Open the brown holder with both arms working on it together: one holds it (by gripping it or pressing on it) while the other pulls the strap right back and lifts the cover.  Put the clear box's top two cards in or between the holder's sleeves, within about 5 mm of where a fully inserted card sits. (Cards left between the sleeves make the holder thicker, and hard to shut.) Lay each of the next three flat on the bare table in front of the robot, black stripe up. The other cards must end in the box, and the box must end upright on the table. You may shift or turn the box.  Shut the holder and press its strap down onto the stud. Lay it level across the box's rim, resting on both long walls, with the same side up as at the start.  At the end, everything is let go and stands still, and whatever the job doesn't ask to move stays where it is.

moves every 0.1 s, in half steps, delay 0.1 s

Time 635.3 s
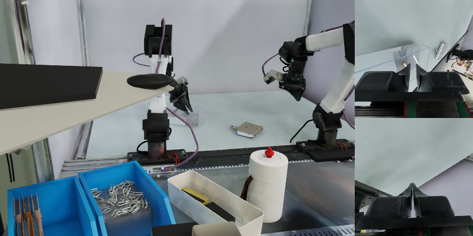C520 R625606592498592539521462590000 L514623603564576512576440477015

L439508511497508496506
L466516501497510496507
L486518498499510494507
L500520500501508494505
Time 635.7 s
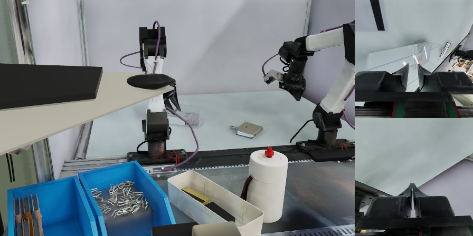C520 R625606592498592539521462590000 L502625606563577512577440478026

L508520501501506494500
L520512499501504494500
L528508498503504493500
L530508496503504493500
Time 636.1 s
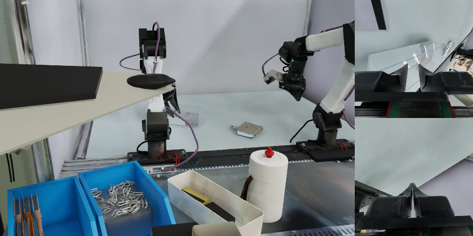C520 R625606592498592539521462590000 L502627606563577510577440478028

L531506491501504494500
L535500493501504494500
L538494494501502494500
L536492495501500494500
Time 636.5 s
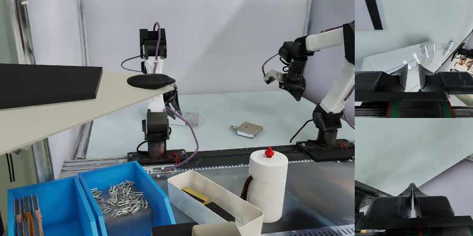C520 R625606592498592539521462590000 L504629605563577510577440477028

L534492495501500494500
L534490495503500493500
L529488494503502493500
L527488494501502494500
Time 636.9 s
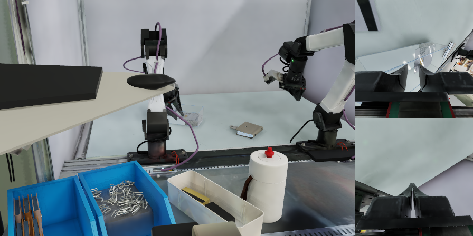C520 R625606592498592539521462590000 L506630605563577510577440477028

L523488495
L521488495
L521488495
L521488495
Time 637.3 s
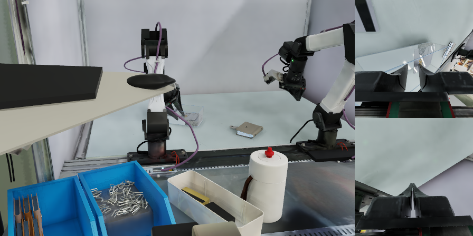C520 R625606592498592539521462590000 L506630605563577510577440477028

L519488495
L514488496
L506490499
L502492502
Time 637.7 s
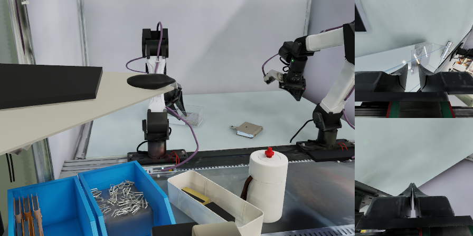C520 R625606592498592539521462590000 L509629604564576508575439477028

L499492504
L499494504
L497498505
L497500505
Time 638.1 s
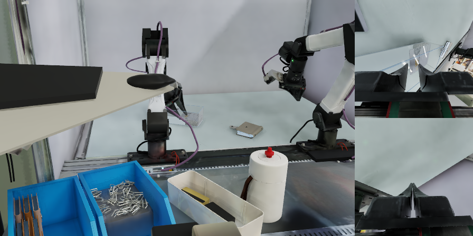C520 R625606592498592539521462590000 L509628604565575509575438476028

L496500503
hold
L498502502
L498504502
L500504502
L500504502
L500504500
L498504500
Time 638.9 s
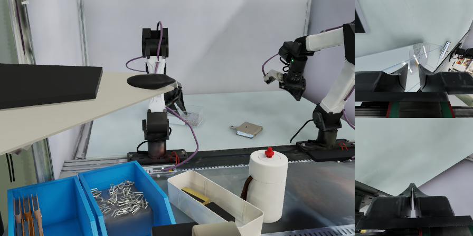C520 R625606592498592539521462590000 L509628604565575510575438476028

L498504500
L500504500
hold
hold
L498504500
L498504500
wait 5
L502504498
L506504497
L506504497500500500492
L504504497500500500492
L503504495500500500494
L503504493
L503504493
